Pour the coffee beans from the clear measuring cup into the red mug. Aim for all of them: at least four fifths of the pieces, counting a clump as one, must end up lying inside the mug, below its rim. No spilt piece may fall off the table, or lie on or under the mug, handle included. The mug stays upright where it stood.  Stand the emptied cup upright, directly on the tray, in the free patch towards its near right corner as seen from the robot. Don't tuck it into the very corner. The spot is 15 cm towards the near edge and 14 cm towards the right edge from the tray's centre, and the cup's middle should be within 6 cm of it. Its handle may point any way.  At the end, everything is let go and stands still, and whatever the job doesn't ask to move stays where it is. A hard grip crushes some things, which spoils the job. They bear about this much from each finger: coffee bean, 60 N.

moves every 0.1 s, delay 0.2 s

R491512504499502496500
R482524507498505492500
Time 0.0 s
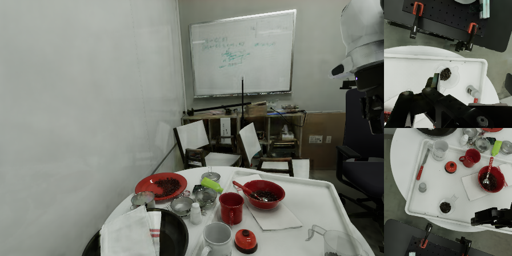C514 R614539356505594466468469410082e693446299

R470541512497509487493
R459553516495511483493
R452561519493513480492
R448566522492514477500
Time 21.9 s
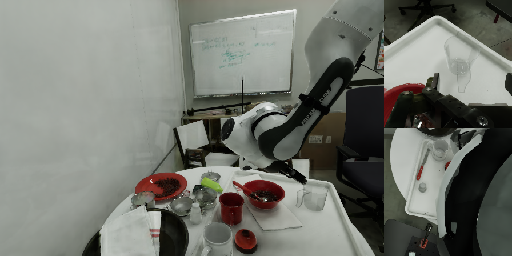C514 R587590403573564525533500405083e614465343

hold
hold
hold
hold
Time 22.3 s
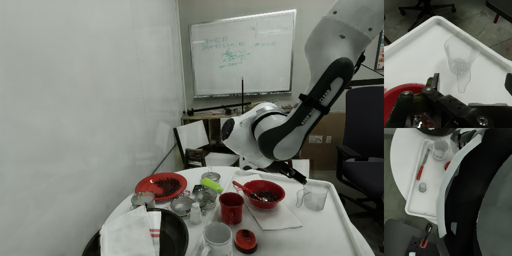C514 R587590403573564525532500405083e614465343

done
